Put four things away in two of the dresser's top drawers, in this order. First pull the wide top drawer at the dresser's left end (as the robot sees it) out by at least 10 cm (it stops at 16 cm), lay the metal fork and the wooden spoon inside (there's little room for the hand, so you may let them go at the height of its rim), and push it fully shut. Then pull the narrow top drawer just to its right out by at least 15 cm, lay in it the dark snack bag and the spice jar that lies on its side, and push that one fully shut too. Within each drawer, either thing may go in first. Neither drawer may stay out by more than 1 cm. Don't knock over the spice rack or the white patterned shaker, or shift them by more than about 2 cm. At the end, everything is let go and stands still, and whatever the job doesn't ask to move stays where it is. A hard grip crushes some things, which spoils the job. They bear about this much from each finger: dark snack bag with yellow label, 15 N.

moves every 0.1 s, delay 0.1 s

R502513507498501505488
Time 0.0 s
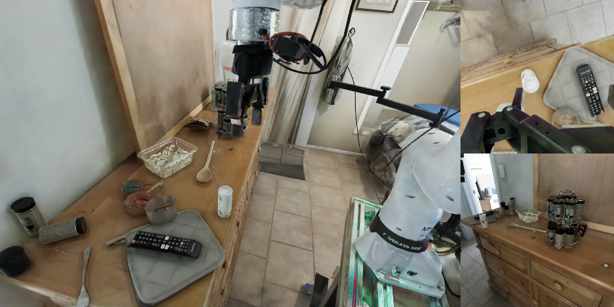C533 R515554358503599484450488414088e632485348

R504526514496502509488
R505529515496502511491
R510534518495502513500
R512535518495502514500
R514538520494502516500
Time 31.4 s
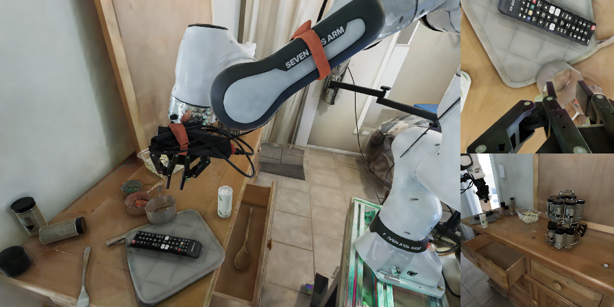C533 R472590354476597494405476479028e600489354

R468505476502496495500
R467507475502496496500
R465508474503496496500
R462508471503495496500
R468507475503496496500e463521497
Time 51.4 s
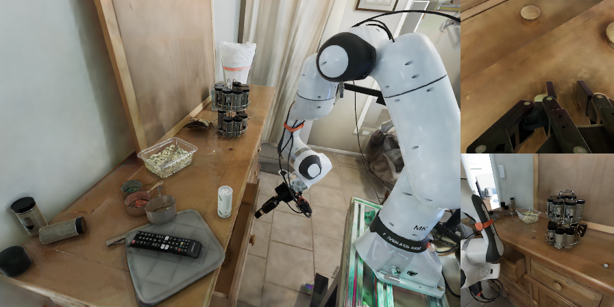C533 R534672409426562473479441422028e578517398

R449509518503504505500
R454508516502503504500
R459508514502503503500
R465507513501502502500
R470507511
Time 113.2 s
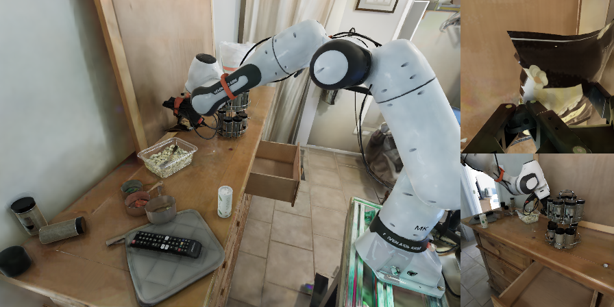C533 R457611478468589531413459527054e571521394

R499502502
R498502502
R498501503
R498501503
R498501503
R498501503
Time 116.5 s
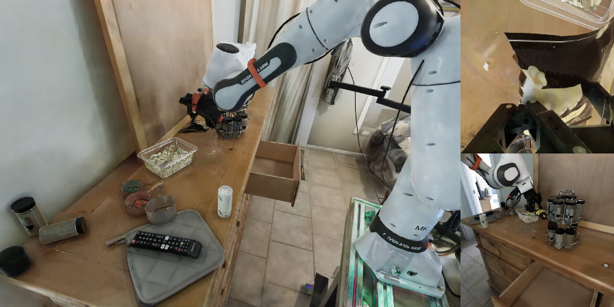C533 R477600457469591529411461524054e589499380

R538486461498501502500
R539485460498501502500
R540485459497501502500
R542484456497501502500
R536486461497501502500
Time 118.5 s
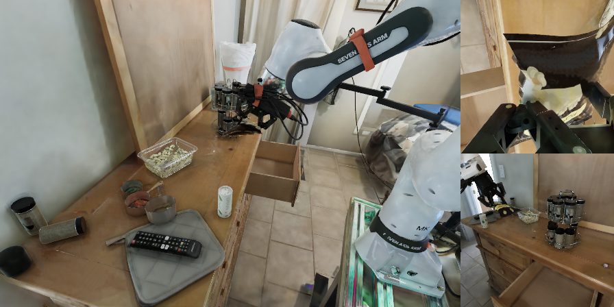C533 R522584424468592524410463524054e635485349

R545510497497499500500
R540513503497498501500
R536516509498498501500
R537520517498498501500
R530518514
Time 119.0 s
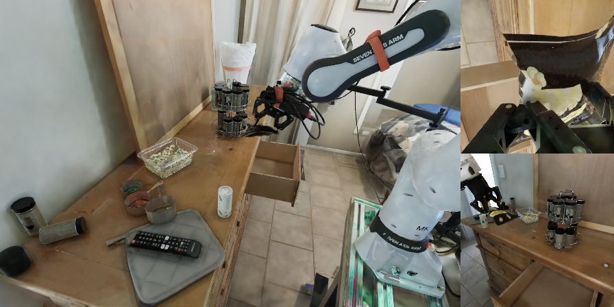C533 R536587429469593521409465523054e643487347

R526519519499499501500
R522521523
R522524529499498501500
R518523525
R516523527
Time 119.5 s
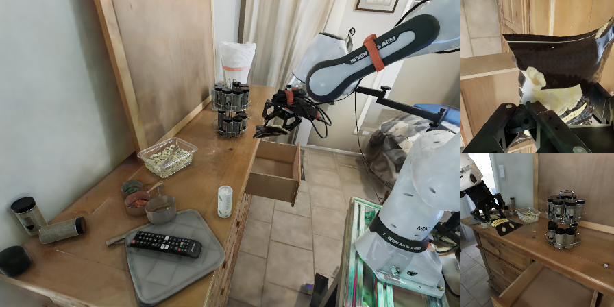C533 R547593440469593519409465521054e642486351

R512523530
R511524534500499501500
R508520529
R509521531500499500500
R509522533
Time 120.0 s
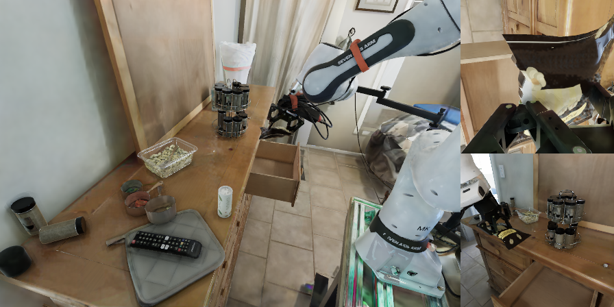C533 R553600452469593519408466520054e637486358

R511524537499499500500
R509521530
R510521532500499499500
R510522534
R512524538
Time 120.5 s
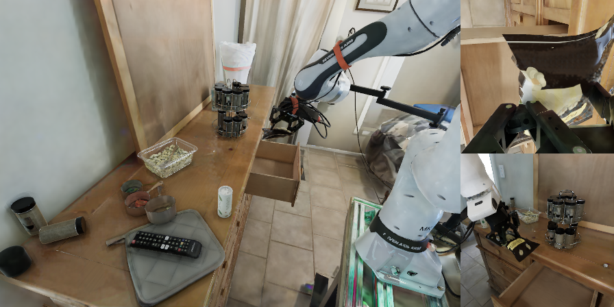C533 R557606463469594516408466519054e628486367

R511521532501499499500
R512523534
R513524535
R515526538500499499500
R513523531
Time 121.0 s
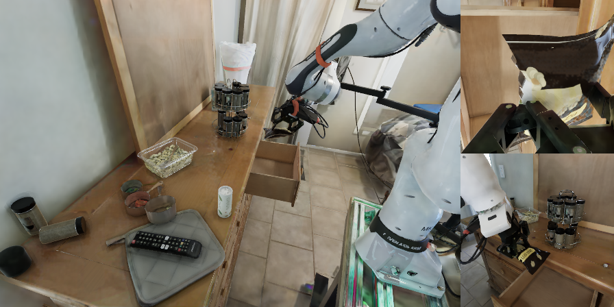C533 R562613476468593518408465517054e615488374

R515524533
R517525535498499498500
R519527538
R516524532
R515526532
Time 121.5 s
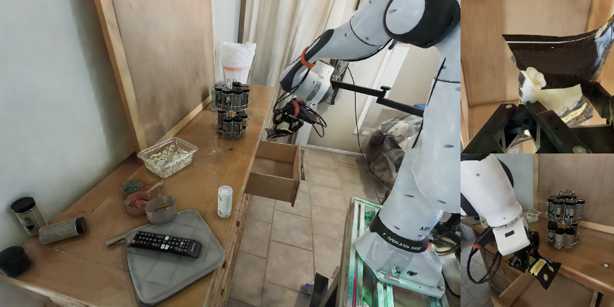C533 R567618488469594517407467515054e603493381

R514528533498500500500
R515530537
R514527531
R512532530499500500500
R509537528
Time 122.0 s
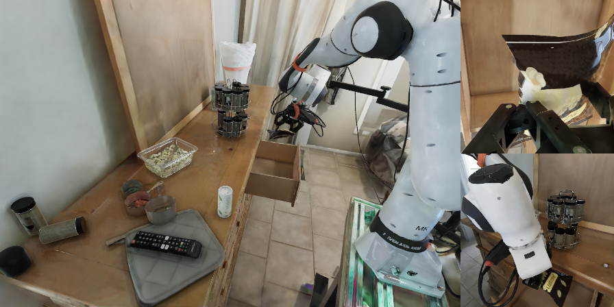C533 R572627501471594516406469514054e595501392

R507542529
R506536524
R504540520
R500543517
R498548515
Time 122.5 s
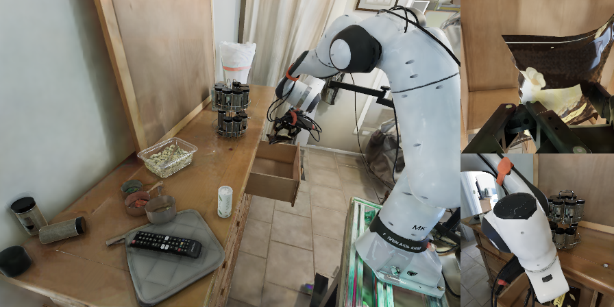C533 R573639509472595515406470512054e590511402

R499541513
R499543511
R498544511
R496547510
R499540509
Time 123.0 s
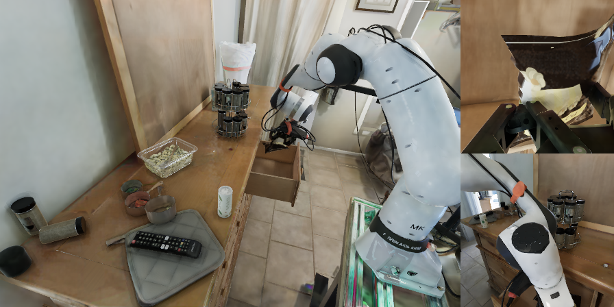C533 R570654511471595513406469512054e587521409

R499542510
R499542510
R498542510501503501500
R500535509501503501500
R501531509501503501500
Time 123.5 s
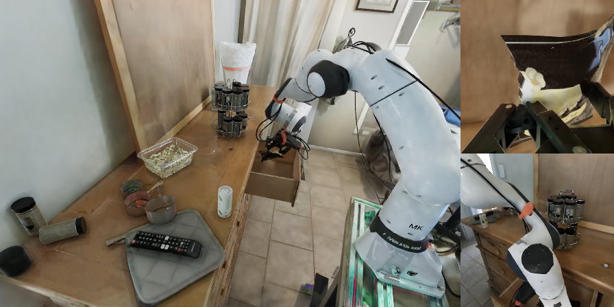C533 R567669512471595512405470512054e585531415

R501526509502503501500
R501523509502503502500
R502520508502504502500
R503517507502504502500
R505512506502504501500
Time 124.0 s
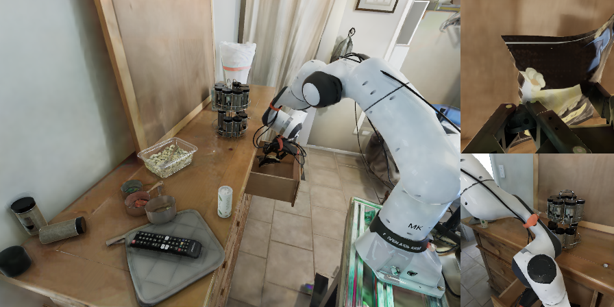C533 R565677514471595512405469511054e584538418

R505510505501504501500
R504510505501504501500
R504511505501504502500
R504512504501504502500
R505511504501504502500
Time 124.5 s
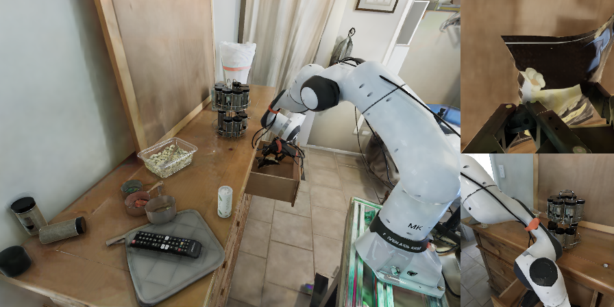C533 R564680514471595512405469511054e583541419

R506508504501504501500
R506505504501504501500
R506503503501504501500
R507503503501504501500
R507503502501504501522
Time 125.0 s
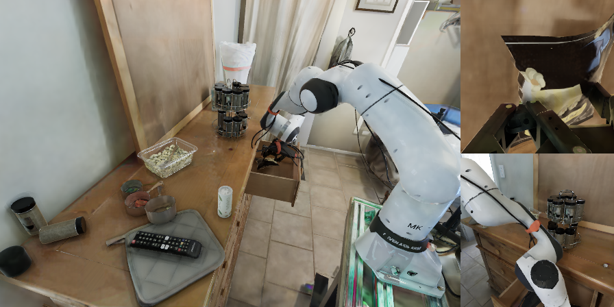C533 R564681515471595513405469511054e583543419

R507503501501504501522
R505502500501503501519
R502500499500501501510
R500499498
R499499497
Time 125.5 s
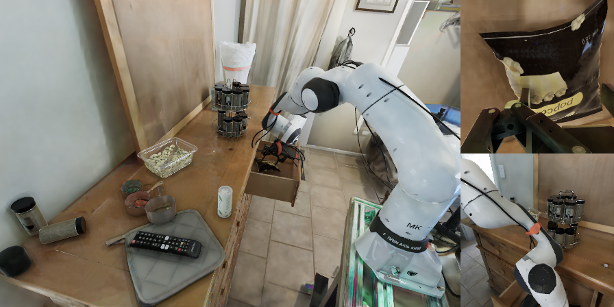C533 R566682516470594515406468514076e585543420

R499499497
R500498498
R501498498
R501498498
R501498498
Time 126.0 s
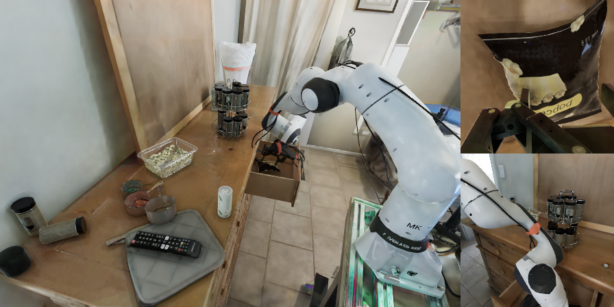C533 R566682515470594514406468514076e585543420

R501498498
R501498499
R501498499
R500498499
R500498499
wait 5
R504484498
R508468496
